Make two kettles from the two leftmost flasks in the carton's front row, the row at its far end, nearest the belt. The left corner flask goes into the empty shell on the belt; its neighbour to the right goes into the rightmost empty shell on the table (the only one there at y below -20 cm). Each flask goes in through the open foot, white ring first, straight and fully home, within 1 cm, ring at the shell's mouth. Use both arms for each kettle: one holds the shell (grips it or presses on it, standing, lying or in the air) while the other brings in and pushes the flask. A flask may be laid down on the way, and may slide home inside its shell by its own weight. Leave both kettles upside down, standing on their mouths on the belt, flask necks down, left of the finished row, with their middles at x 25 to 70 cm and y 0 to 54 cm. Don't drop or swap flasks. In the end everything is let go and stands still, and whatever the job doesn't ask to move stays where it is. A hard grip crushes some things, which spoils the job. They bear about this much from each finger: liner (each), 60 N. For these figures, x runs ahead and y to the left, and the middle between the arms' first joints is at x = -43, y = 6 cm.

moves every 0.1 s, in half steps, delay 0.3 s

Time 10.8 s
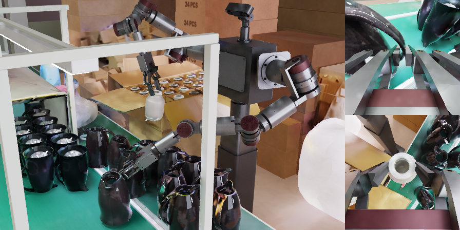C520 R481652724528595486458499409059e454563798 L442701607420559500495493600010e578646607

R492608487516498533490 L513408509478516529491
R496602495519498537490e547522402 L515410510479516527491
R502594497517496536490e554528402 L517414511476514525491
R508592498516496533490 L519418515473514523491
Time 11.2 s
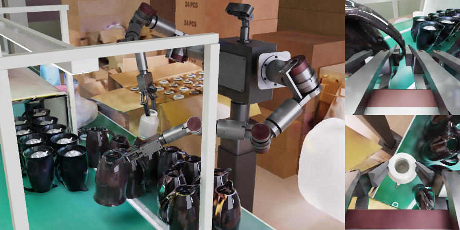C520 R475676717514599494457500410059e456569782 L444683609410544502505507600010e587651600

R515580496512494525490 L525432520464514517491
R522570493510494517490 L530440523459514511491
R532558488506498509490 L534452528453514505491
R542550485 L538458526450512503491
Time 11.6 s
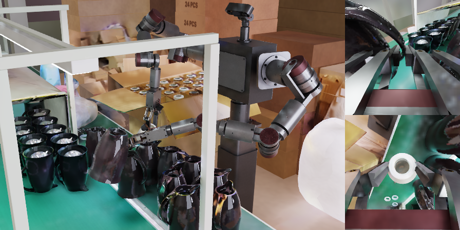C520 R475694716490599505457500410059e467574764 L447665613404528505513526596010e594653595

R547544481 L540456527448510501491
R549542480e520550470 L539456528448510501491
R549542480e518554473 L538458530448512501491
R547544484 L538464530448514499491
